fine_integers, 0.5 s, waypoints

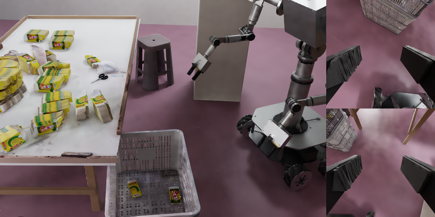R 654 -407 -11, 61 0 -79, 1 -100 1, 72. L 585 413 -73, 48 -3 -88, 18 -97 13, 72. Base. Camera 1606 1544 1178, -29 -77 -56, -94 35 0
65438,-40729,-1099,29690,165,10191,7191,58474,41319,-7320,29469,3222,7526,7174,0,0,0

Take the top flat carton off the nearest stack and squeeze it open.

65444,-40726,-1096,29694,164,10208,7191,60750,34507,-4798,27320,10552,3257,7174,-1,0,-2
